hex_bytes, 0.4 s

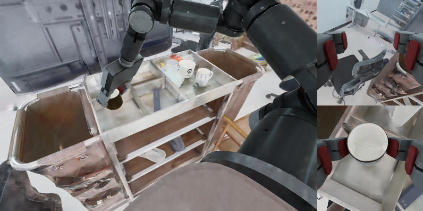R -210 467 518, -41 86 31, 61 1 79, 67. L -592 243 -187, -66 35 66, 58 -33 75, 106. Base. Head -45 45. Camera 952, 0 71 71, 100 -1 0

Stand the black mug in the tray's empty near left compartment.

68E811A4A7F87EC802D99800800800800800800000800800800800800
